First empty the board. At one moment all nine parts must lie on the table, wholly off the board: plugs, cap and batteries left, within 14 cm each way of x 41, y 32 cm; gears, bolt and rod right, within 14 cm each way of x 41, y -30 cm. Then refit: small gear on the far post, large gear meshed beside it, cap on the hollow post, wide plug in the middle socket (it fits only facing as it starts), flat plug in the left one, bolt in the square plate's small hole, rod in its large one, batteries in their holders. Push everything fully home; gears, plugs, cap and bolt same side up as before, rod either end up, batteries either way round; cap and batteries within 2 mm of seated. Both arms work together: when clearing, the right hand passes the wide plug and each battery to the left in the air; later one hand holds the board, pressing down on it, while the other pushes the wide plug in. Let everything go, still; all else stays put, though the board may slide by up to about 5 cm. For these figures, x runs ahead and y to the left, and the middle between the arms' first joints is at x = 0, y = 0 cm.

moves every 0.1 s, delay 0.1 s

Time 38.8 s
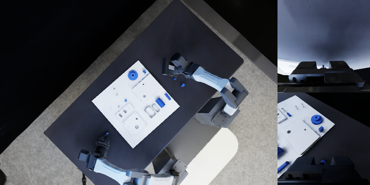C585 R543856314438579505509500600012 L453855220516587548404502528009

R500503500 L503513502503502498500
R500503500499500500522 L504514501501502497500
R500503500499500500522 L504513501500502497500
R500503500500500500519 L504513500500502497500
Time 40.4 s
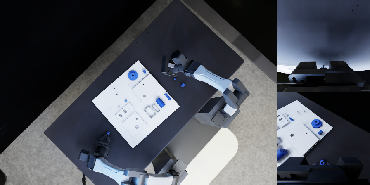C585 R540846316438578505509500600033 L453858221518585549405503530009

R446476506501508501517 L499499500
R424487500501512501507
R417496493499517500500
R417499489499520499500
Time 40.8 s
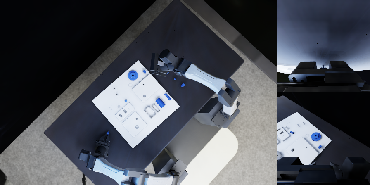C585 R518841316437577509514500599049 L453858221518585550405503530009

R419498488500523500500
R438506492500522500500
R454515495501520499500
R477518500500515499500
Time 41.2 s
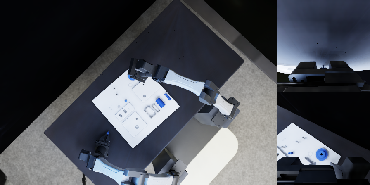C585 R495846308441579516528501596049 L453858221518585550405503530009

R489516505501511500500
R496505507502508501500
R498498506502505501500
R500499504501504500500
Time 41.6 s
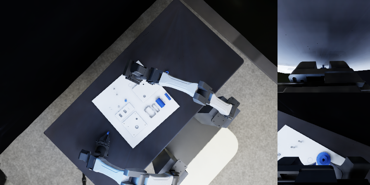C585 R492850309442579520534501594049 L453858221518585550405503530009

R500499503501503500500
R500499503501503500500
R500499503501503500500
R500499502
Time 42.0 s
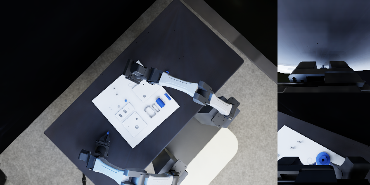C585 R492850309443579521536501593049 L453858221518585550405503530009

hold
hold
hold
hold
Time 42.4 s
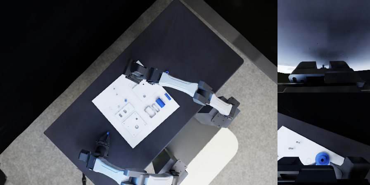C585 R493850310443579523537500593049 L453858221518585550405503530009

hold
R496504500
R493509500
R491512501 L500499500500500501519
R491513501 L500499500500500501519
R493506500 L501499500500500500508
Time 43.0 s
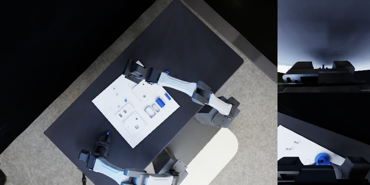C585 R492854310444580523538500593049 L453858221518585550405503530030

R493498500
R494496500
R494496499
R495496499
R495496499
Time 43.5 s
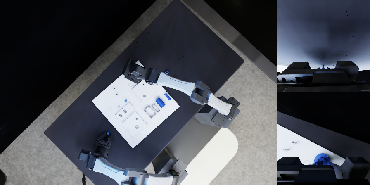C585 R491855310444579523538500593049 L453858221518585549405503530028

R496497499
R497498499
R498500499
hold
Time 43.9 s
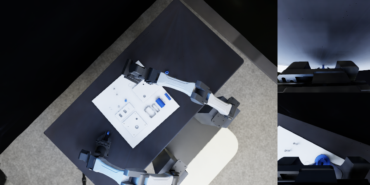C585 R490854310443579523538500593049 L453858221518585549405503530028

hold
hold
hold
hold
R500499500500500500470 L497490501501500502500
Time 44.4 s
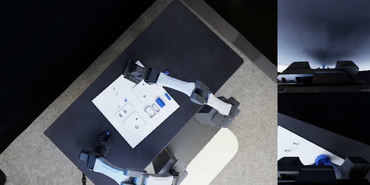C585 R490854310443579523538500593049 L453859220519585549405504530028

R500499500500500500470 L493481502501500504500
R500500500500500500484 L491470503501500505500
R500500500500500500491 L489462503502500506500
R500500500500500499491 L487460504501500506500
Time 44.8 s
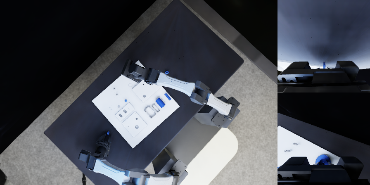C585 R490854310443579523538500593030 L454855220519585549405504530028

R500500500500500500491 L489461504501500506500
L487469506498503507505
L486475508495506508505
R497488501501500502490 L490483511489513512500
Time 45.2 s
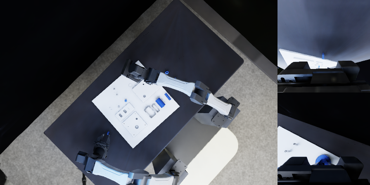C585 R490854310443579523538500593030 L451842220516587548405500531033

R492475503502500504490 L499496515483520514500
R487454505503500507490 L514511514475528513500
R483437507504500510490 L523521510470532513500
R514457500500500500490 L525525506468535516500
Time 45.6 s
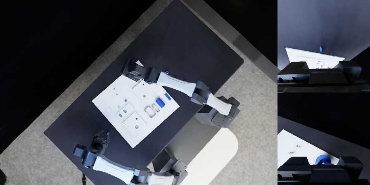C585 R487843312439575525537500593030 L456836225512596526416496553033

R545484492496499489490 L523523503469537519500
R572503496494498485490 L520519509472543523500
R577496505495497492490 L520514513475548525500
R575480530500496502490 L515506525483553527500
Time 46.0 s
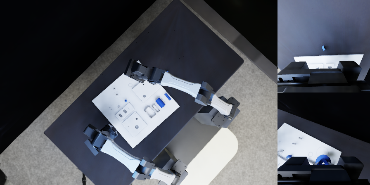C585 R504847308452586519537500593030 L465843231496600498447500585033

R570469546502494509490 L513499532488556526500
R565485547503493509490 L513496537492558523500
R561507539502491506490 L516498538494560520500
R542525522501490504490 L518499540496562518500
